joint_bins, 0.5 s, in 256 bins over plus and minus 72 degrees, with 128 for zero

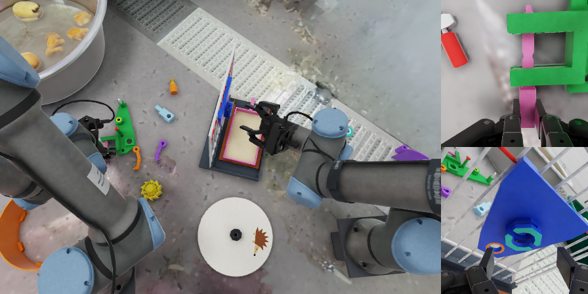R joints -32 -101 -137 -143 -82 133, 409 -48 226, 61 71 -35, 67 -23 71, 66. L joints -57 -125 -144 -1 90 30, 366 459 15, 0 -1 -100, 4 -100 1, 16. Camera 43 84 973, 34 -6 -94, -8 -100 3

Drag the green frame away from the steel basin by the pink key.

128 128 128 128 128 128 193 128 128 127 129 128 128 0
